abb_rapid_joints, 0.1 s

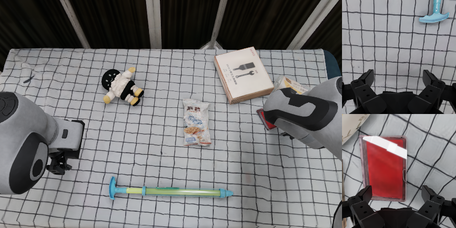R joints -8 29 -4 -123 18 157 -10, 576 -375 33, 12 7 -99, -89 -44 -14, 85. L joints -4 -12 12 -159 5 147 46, 378 299 133, 0 0 -100, -100 -6 0, 85. Camera 246 -9 823, 38 3 -93, 9 -100 1
T_ROB_R: MoveAbsJ [-8.0,28.9,-4.1,-122.9,18.2,156.9,-9.7], vmax, fine, tool0;
T_ROB_R: g_MoveTo 84.6;
T_ROB_L: MoveAbsJ [-3.5,-11.8,11.7,-159.2,4.6,147.4,45.7], vmax, fine, tool0;
T_ROB_L: g_MoveTo 84.8;

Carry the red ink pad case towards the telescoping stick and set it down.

T_ROB_R: MoveAbsJ [-7.9,29.2,-4.2,-122.2,18.1,156.5,-9.6], vmax, fine, tool0;
T_ROB_R: g_MoveTo 84.8;
T_ROB_L: g_MoveTo 85.0;
